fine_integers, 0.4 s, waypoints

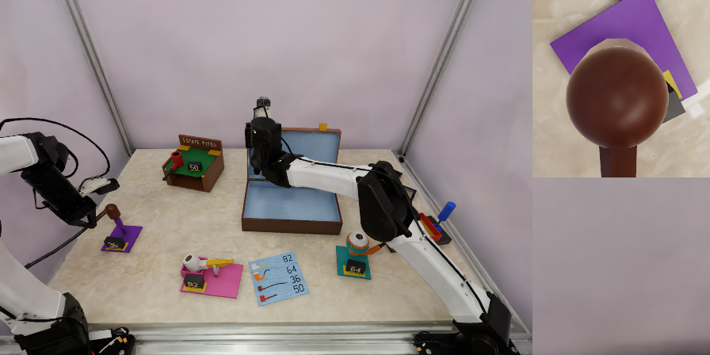R 547 24 242, 100 -4 2, -4 -100 0, 47. L 266 471 109, 8 -11 -99, -55 -83 5, 7. Camera -172 28 638, 76 -1 -65, -1 -100 1
54681,2424,24198,21802,-514,22199,4742,26620,47062,10925,29277,-8760,1693,661

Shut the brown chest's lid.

54680,2424,24196,21793,-510,22209,4850,26457,46983,9640,29228,-8732,1519,0
